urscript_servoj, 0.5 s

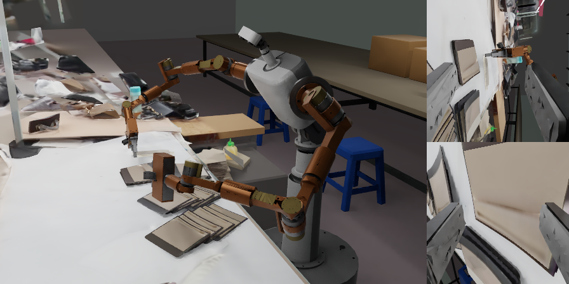R joints -30 18 49 -83 131 61 1, 733 -397 92, 3 76 -65, -2 -65 -76, 41. L joints 8 47 -40 -88 -130 31 -11, 771 145 226, 20 -97 -15, -12 -18 98, 36. Base. Head -8 57. Camera 1057 1575 862, -33 -88 -34, -94 35 0
servoj([-0.5245, 0.3115, 0.8522, -1.4472, 2.2857, 1.0613, 0.0188]) # right
rq_move(130) # right
servoj([0.1456, 0.8155, -0.7034, -1.5284, -2.2727, 0.5429, -0.1934]) # left
rq_move(147) # left
set_base([0.000, 0.000, 0.0000])
set_head([-0.1322, 0.9987])

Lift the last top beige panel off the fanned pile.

servoj([-0.2964, 0.7233, 0.6529, -1.4242, 2.6200, 0.8582, -0.1448]) # right
rq_move(128) # right
rq_move(149) # left
set_head([-0.1302, 0.9977])
